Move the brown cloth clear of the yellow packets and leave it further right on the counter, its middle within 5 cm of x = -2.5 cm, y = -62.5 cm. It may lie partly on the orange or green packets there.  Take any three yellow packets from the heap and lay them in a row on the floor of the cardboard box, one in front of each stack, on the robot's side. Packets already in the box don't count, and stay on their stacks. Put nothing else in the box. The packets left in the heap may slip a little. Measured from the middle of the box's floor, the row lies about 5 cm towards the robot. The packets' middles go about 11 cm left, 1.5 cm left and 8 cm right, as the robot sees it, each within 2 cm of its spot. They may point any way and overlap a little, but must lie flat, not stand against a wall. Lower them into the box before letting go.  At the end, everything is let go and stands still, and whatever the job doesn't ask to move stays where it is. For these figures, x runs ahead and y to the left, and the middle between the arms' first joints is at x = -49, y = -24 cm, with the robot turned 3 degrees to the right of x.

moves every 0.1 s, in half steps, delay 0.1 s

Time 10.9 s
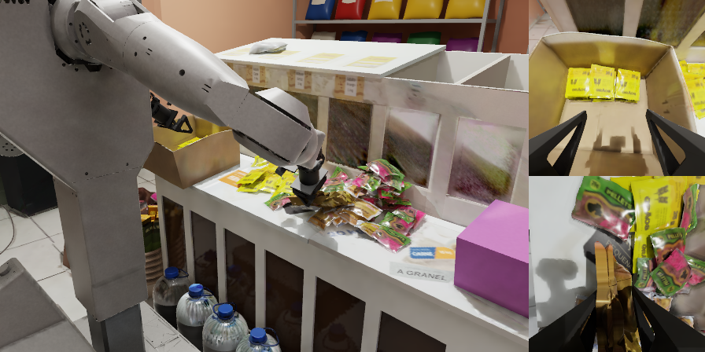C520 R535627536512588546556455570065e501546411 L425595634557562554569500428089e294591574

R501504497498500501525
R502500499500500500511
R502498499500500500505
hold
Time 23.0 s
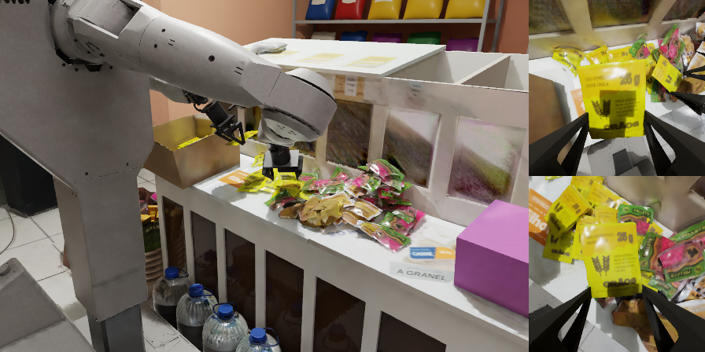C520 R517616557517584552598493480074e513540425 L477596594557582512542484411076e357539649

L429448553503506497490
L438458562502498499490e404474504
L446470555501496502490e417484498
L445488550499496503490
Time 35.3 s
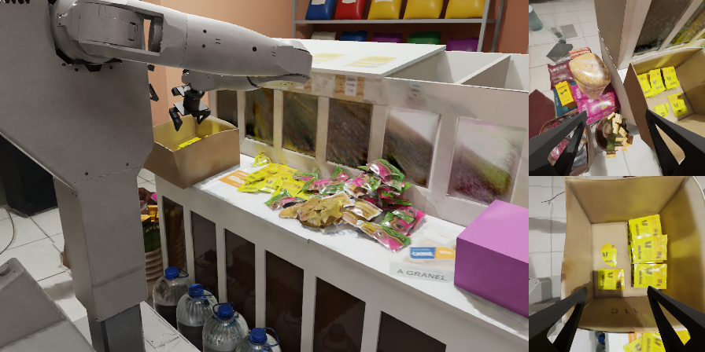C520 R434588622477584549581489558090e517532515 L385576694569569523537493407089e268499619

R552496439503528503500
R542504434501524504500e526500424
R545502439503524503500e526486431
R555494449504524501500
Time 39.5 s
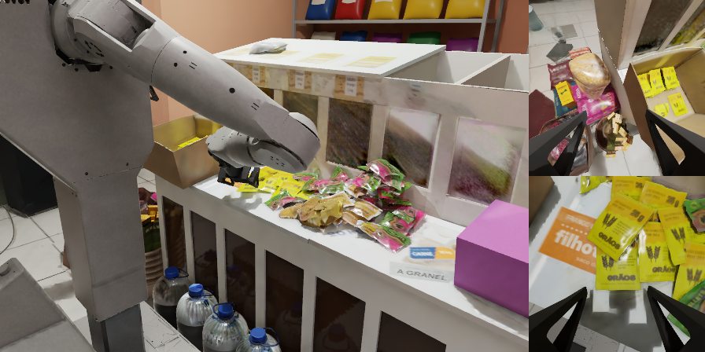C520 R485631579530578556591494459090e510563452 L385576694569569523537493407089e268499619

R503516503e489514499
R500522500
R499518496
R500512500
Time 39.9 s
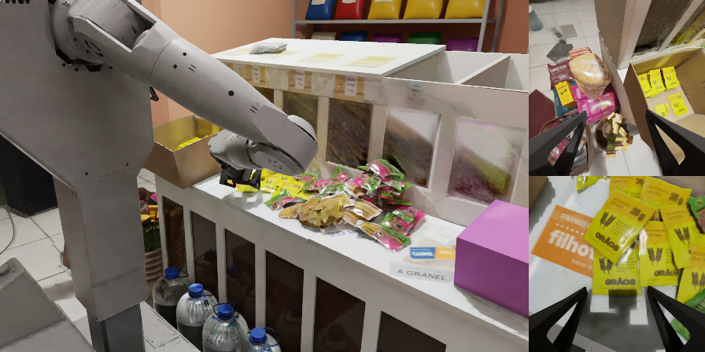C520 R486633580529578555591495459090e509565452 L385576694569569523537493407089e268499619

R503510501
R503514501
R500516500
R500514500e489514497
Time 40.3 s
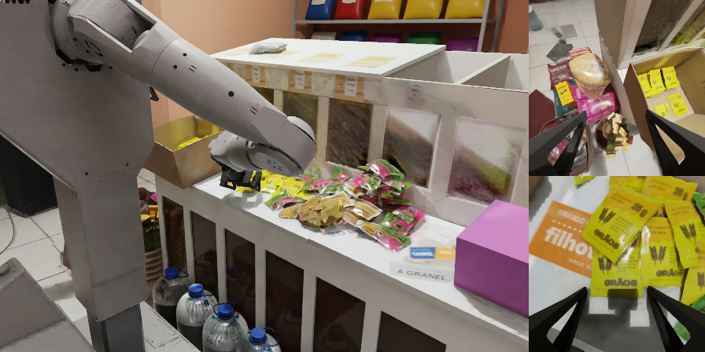C520 R486635580530578556591495459090e508565452 L385576694569569523537493407089e268499619

R499510498e490512495
R497510497
R497508497
R499506498
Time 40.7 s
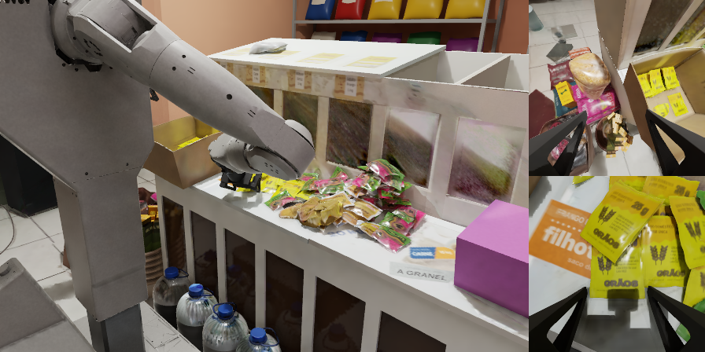C520 R486635581530577556591495459090e507567452 L385576694569569523537493407089e268499619

R499506498
R499506498
R499506498
R499506498
R499506498498500501479
R499506498498500501479
R503506497498500501488
R503506497
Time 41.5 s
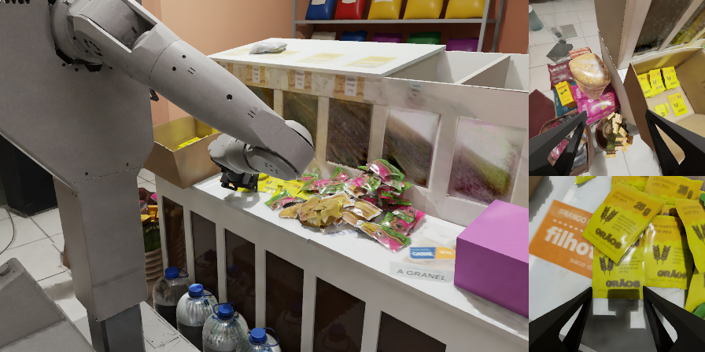C520 R486636581529577556591495459073e507567452 L385576694569569523537493407089e268499619

R503506497
R503504497
R503492495483500506506
R500478494470502512500
R499468490464498514500
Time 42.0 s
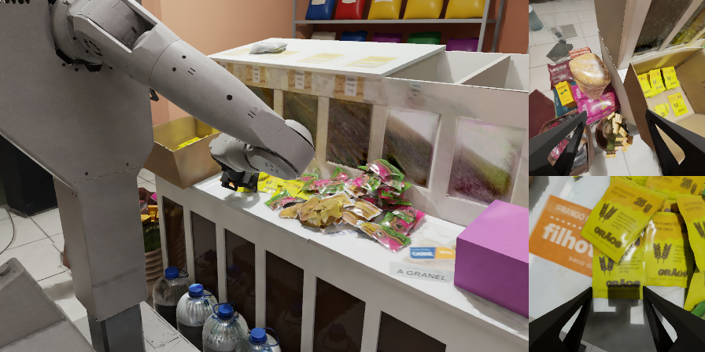C520 R486635580527582550591495459073e508566454 L385576694569569523537493407089e268499619

R497458497468494512500
R496460489468488512500
R499456484466482511500e572392565
R497460459471482507500e561398533
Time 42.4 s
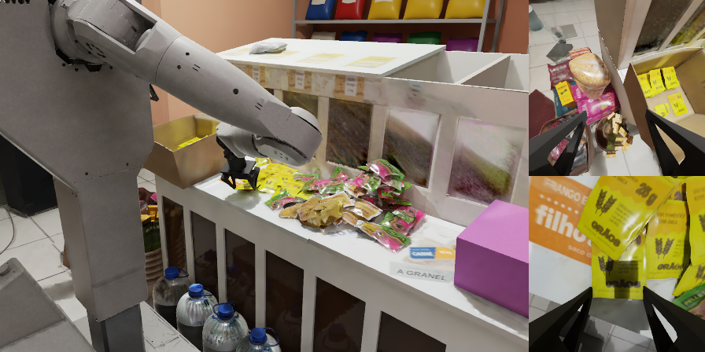C520 R484632576517593531593495464073e514559460 L385576694569569523537493407089e268499619

R490464438477482506500e547412502
R486468431482484504500e533432479
R491466434497488499500e517454448
R494466449513492494500
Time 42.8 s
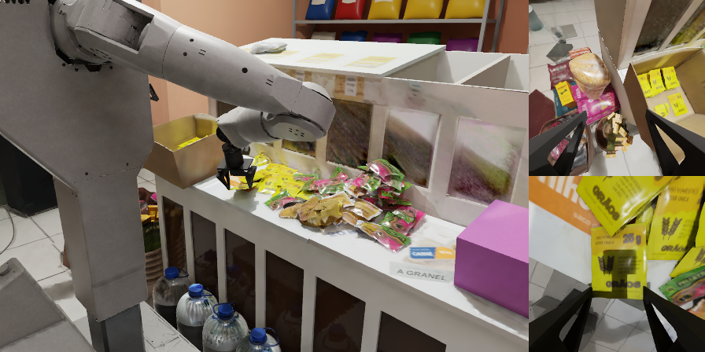C520 R481628566513597522596493474073e519549459 L385576694569569523537493407089e268499619

R489458466525492494500
R487448479534490493500
R496442487537490492500e479492410
R498442488535492493500e475494409
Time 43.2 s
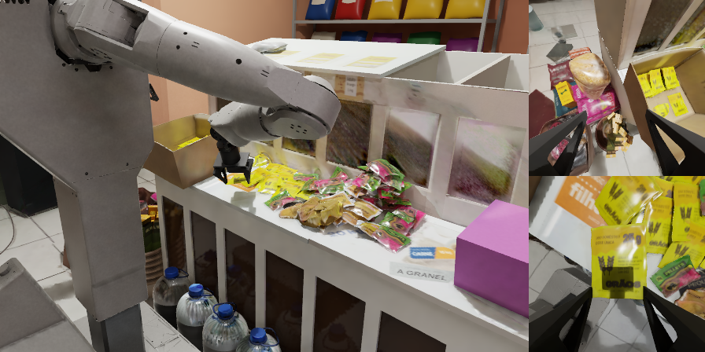C520 R479620562516590540597493479073e519545447 L385576694569569523537493407089e268499619

R494466487522496497500e480500439
R492492482506500500500
R494502494
R496492508
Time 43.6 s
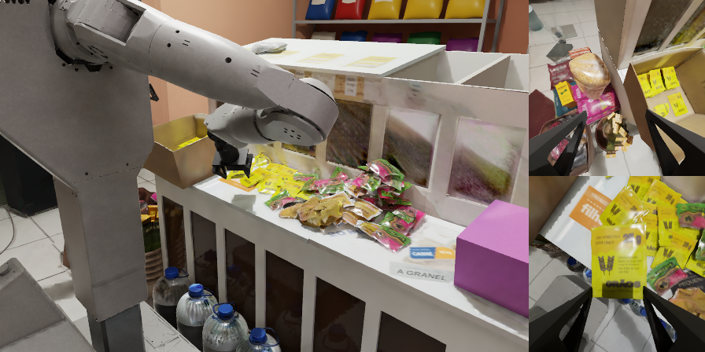C520 R479616559517585551598493480073e516545437 L385576694569569523537493407089e268499619

R498492507
R499492504
R499494504
R499496503
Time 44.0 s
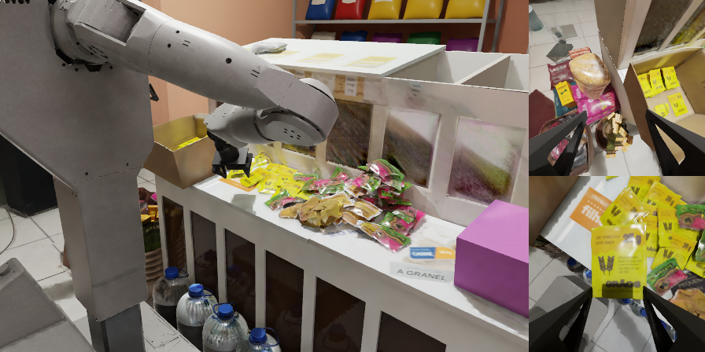C520 R479615560517584551598492480073e516545437 L385576694569569523537493407089e268499619

hold
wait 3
R488472529502486499500
R477444558503474497500
R470422583507466496500
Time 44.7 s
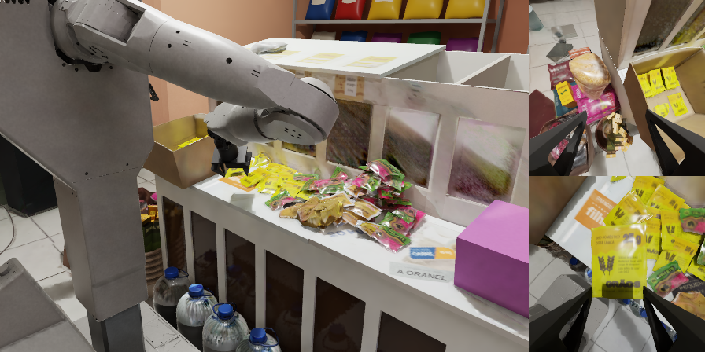C520 R478613562514584552599493485073e517544439 L385576694569569523537493407089e268499619

R468420590507464496500
R462432584505464496500
R462438584506466494500
R462450576504472494500
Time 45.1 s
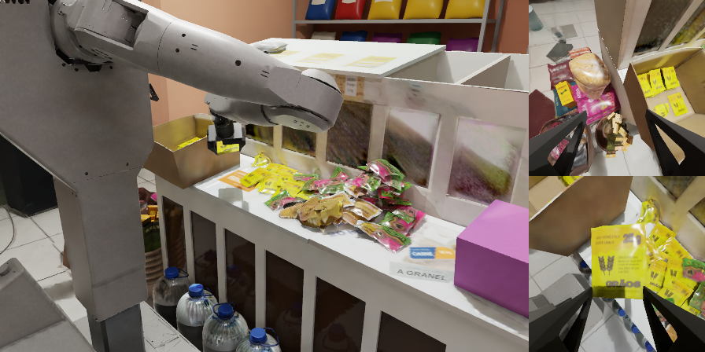C520 R470598579502582557599491510073e521543453 L385576694569569523537493407089e268499619

R461462567503476497500
R465470560503478497500
R464476556499482498500e514472582
R460480557497486497500e513468591
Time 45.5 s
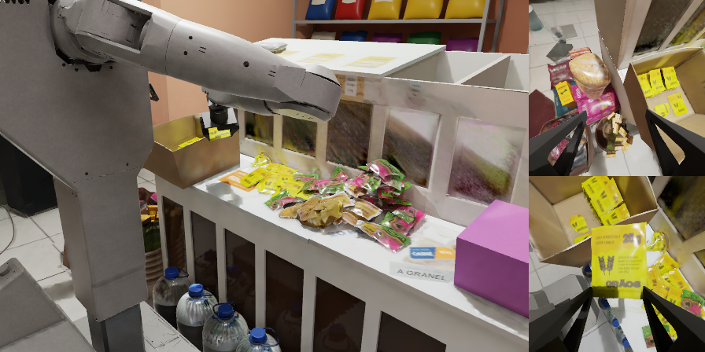C520 R462590592493580559596489527073e523541470 L385576694569569523537493407089e268499619

R457476560497486497500
R452474566499486498500
R450486558497486499500
R450496554496488499500e494474586
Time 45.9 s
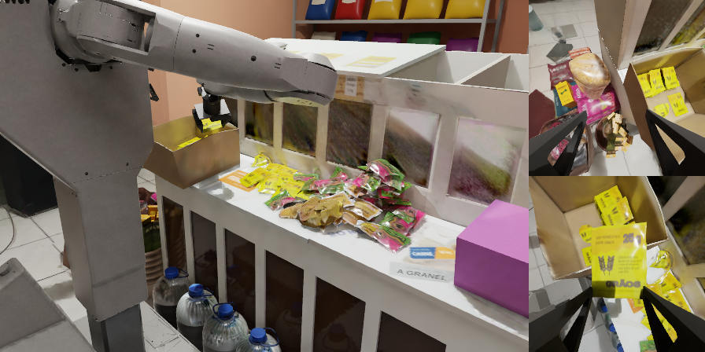C520 R453586604489581557593488535073e524536486 L385576694569569523537493407089e268499619

R448498553496488499500e493468588
R447490557499486498500
R451484562501488497500
R448498553497488499500
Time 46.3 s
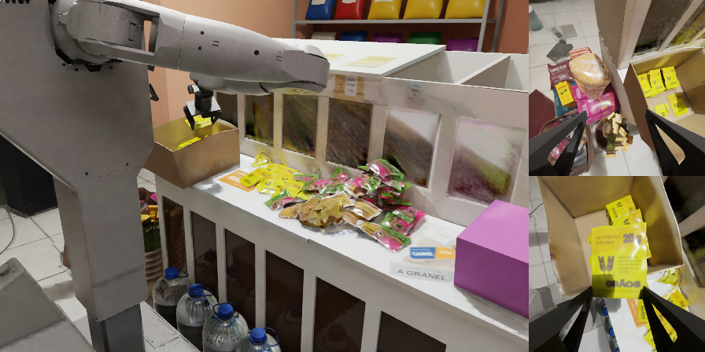C520 R443585614484582554590489543073e521533502 L385576694569569523537493407089e268499619

R445502551496488499500e476474581
R445502551496488499500e476468581
R449494557499486498500
R448492559499486498500
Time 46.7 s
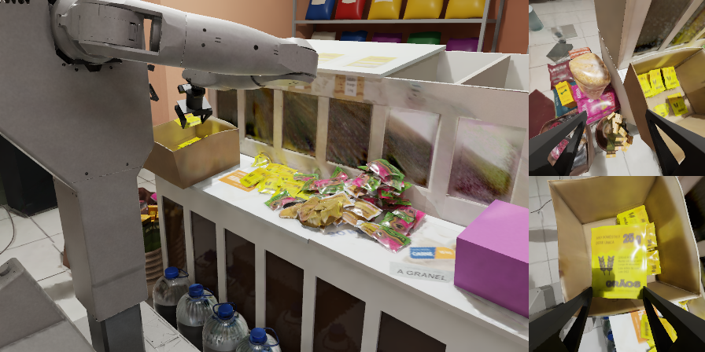C520 R433586624479584550585490551073e517530517 L385576694569569523537493407089e268499619

R448500553497488499500
R446508553497488499500
R445514551497486499500e460476572
R449518550497486497500e459474568
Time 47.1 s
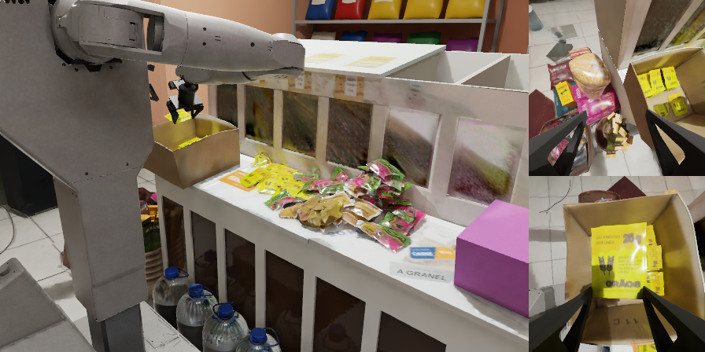C520 R422587634475585547581492558073e510527530 L385576694569569523537493407089e268499619

R453520549497488497500
R453528551497490499500
R456538546498492501500
R466556532
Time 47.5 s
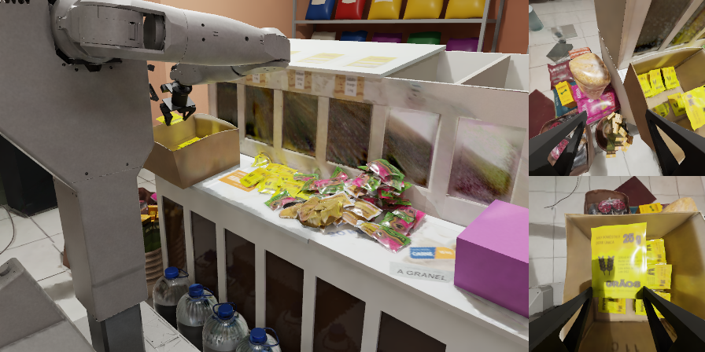C520 R414592644472586544576492564073e502526541 L385576694569569523537493407089e268499619

R473568521498500501500
R477574512e466564511
R484578507494502502500e469572502
R488582502494502502500
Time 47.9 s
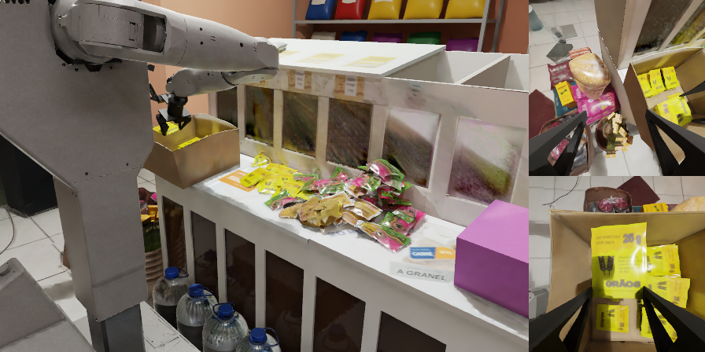C520 R409602647472586543576492565073e496532545 L385576694569569523537493407089e268499619

R494582500
R491576505498500501500e470564493
R486570509e467574490
R487570504497502503500
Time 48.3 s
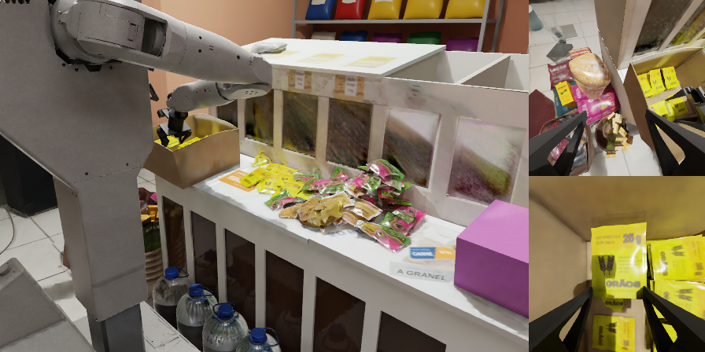C520 R408616650472585544576492564073e490543544 L385576694569569523537493407089e268499619

R487570494494502502500
R489550499
R492532507e475546489
R498518507e480544485
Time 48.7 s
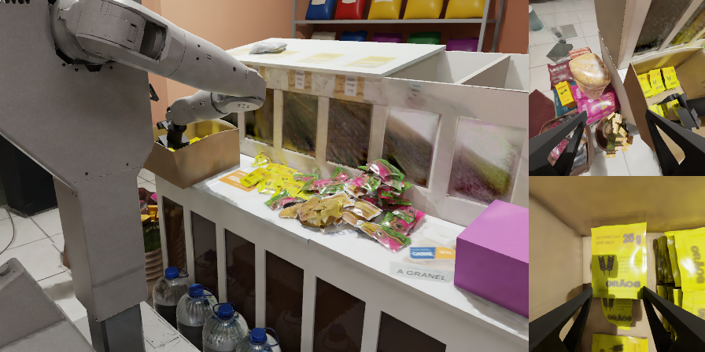C520 R406626650472586542576493565073e486552543 L385576694569569523537493407089e268499619

R495524497
R496536487
R499526498
R501522502e484528490
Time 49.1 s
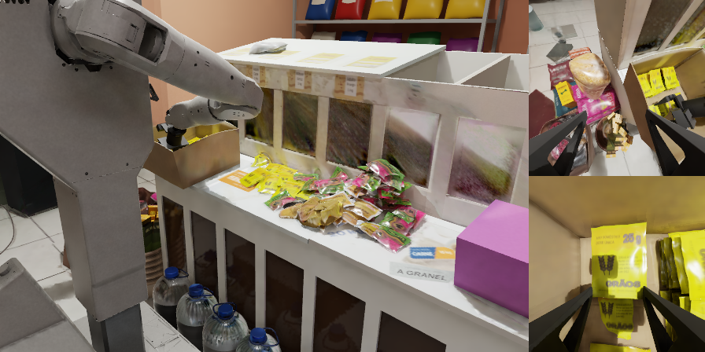C520 R406631649472587541577495564073e483557542 L385576694569569523537493407089e268499619

R494516502e482532489
R493522498
R494528489
R499516496497500499518
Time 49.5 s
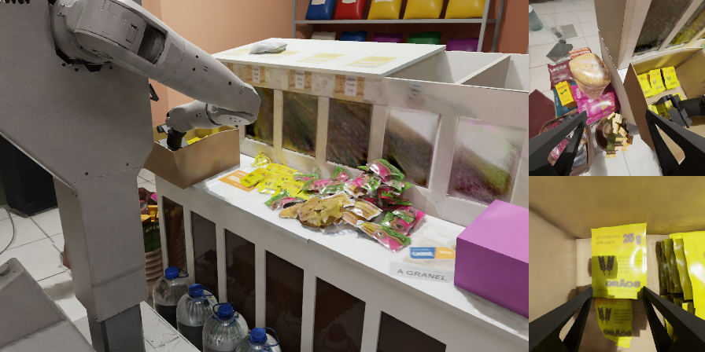C520 R405632651471586542577494564073e481560541 L385576694569569523537493407089e268499619

R501506497500500500518
R502502499500500500512e497508497
hold
hold
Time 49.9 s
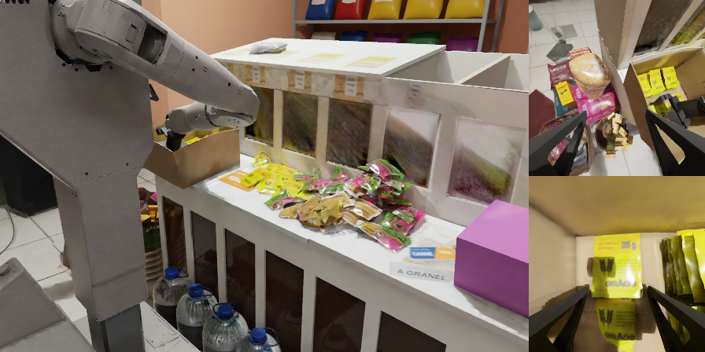C520 R405632651471586542577494564089e480561541 L385576694569569523537493407089e268499619

R501508496
R501506496
hold
hold
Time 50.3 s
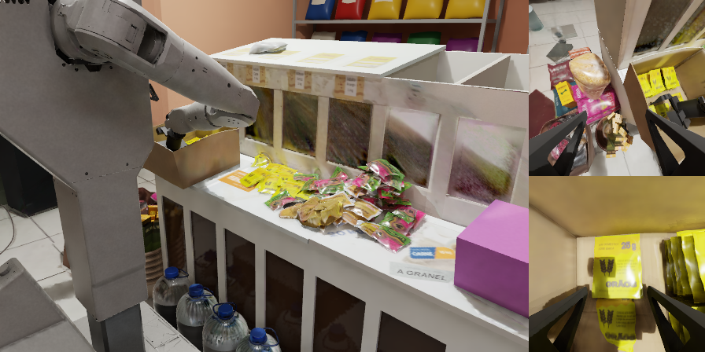C520 R404633651471586542577495564089e481561541 L385576694569569523537493407089e268499619

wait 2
R505466496
R508432493
R515402489499500498500
R526390489
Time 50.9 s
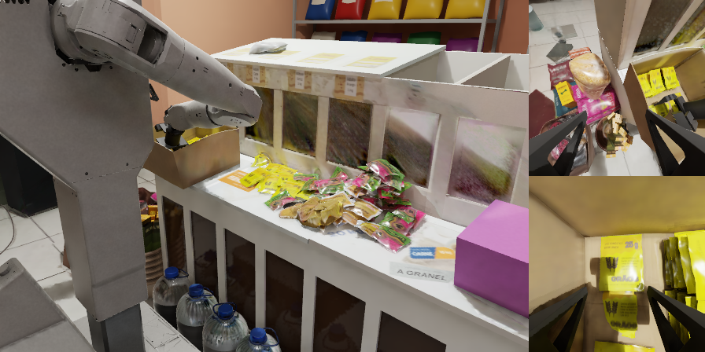C520 R404627648471587540576496565089e483560540 L385576694569569523537493407089e268499619

R530392482500500494500
R532402475498500492500
R531402473495498491500e563370519
R536388476497498490500e562342522
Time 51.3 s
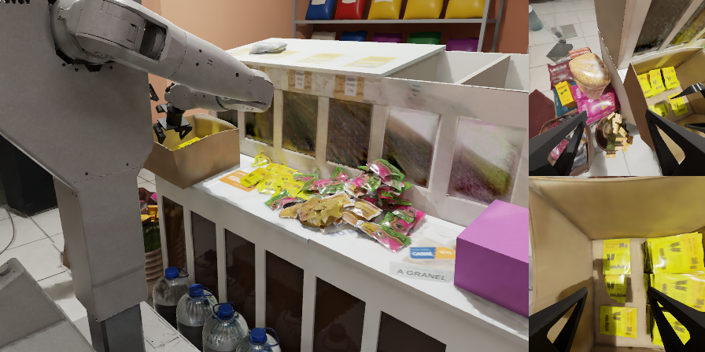C520 R409608644474588538576495564089e492549540 L385576694569569523537493407089e268499619

R537376477499498490500e557334519
R538372473499498490500e552328512
R530404482499500492500e538370507
R521436487e524412503
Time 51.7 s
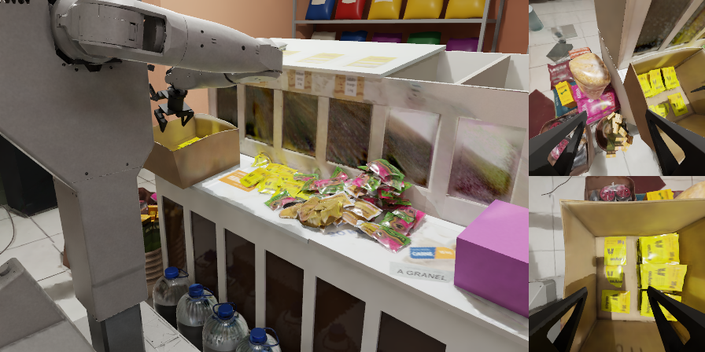C520 R413592640477591536576493565089e499528543 L385576694569569523537493407089e268499619

R511464496e511454501
R504488501
R497506497
R497504497
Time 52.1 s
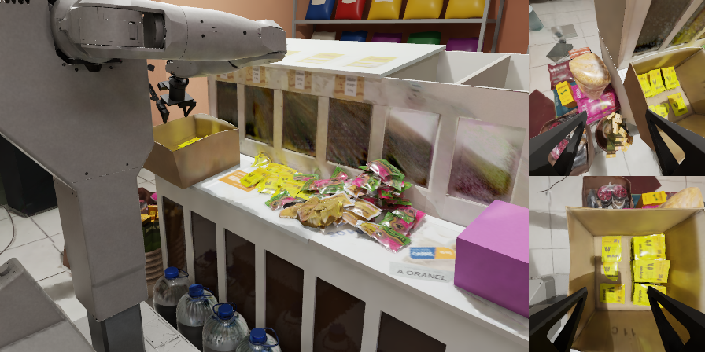C520 R415587640479591537575491565089e501520543 L385576694569569523537493407089e268499619

hold
hold
hold
hold
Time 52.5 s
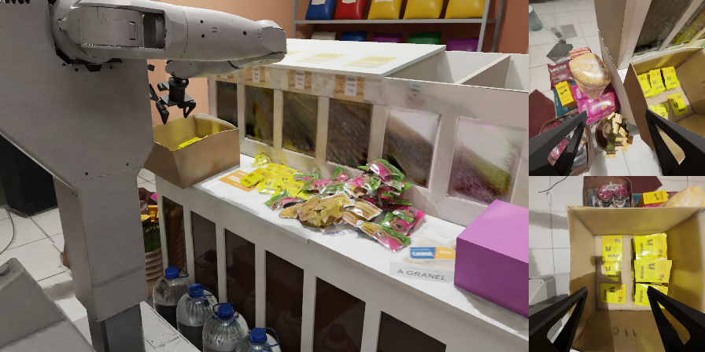C520 R415587639479591537575491565089e501520543 L385576694569569523537493407089e268499619

hold
hold
hold
hold
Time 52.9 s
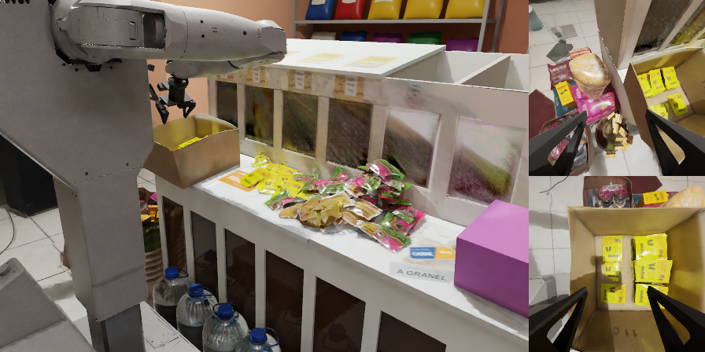C520 R415587639479591537575491565089e501520543 L385576694569569523537493407089e268499619

hold
hold
hold
hold
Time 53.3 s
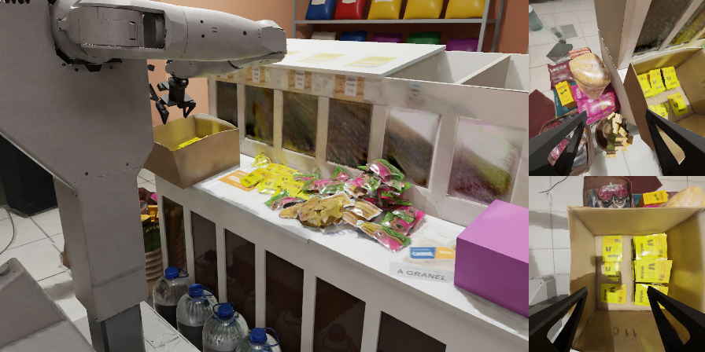C520 R415587639479591537575491565089e501520543 L385576694569569523537493407089e268499619

done
